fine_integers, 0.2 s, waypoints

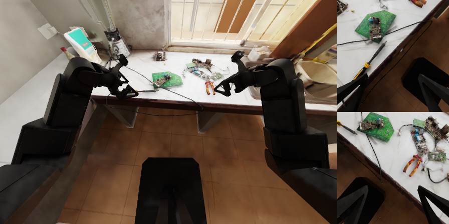R 553 -233 173, 50 36 -79, 58 -81 1, 99. L 532 200 173, 38 -49 -79, -79 -61 0, 99. Base. Camera 218 24 492, 50 0 -87, 1 -100 0
55269,-23254,17287,-26642,-8612,-9189,9901,53168,19982,17275,24416,-12012,8453,9890,0,0,0

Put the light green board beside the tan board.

55273,-23249,17279,-26641,-8611,-9188,9901,53156,20002,17254,24419,-12000,8450,9889,987,151,0
